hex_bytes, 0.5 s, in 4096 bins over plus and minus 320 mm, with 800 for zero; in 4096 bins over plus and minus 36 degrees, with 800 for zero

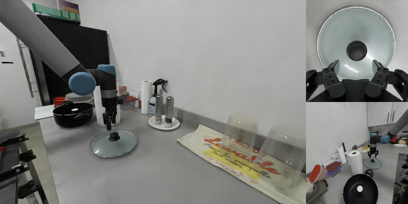R -210 325 595, 0 100 0, -2 0 -100, 65. Camera 438, 1 31 95, 100 -3 0

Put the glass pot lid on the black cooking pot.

8388028FA8008008003D9
